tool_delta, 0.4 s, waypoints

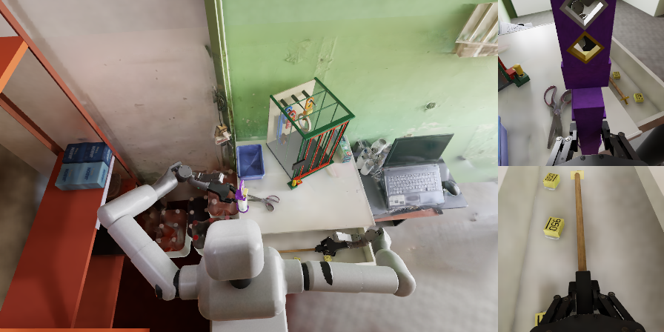R 332 1328 333, -84 54 -6, -7 0 100, 18. L -71 1093 505, 88 42 -23, -26 0 -97, 30. Camera 1241, -1 85 52, 100 1 0

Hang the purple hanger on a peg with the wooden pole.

R517500485501499499482 L500500500500500500470
